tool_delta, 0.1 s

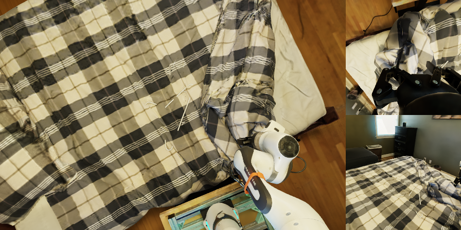R 374 997 -74, 0 100 0, -98 0 -17, 85. Camera 1192, 0 100 4, 100 0 0

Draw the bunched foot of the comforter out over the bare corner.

R500501510500500500500
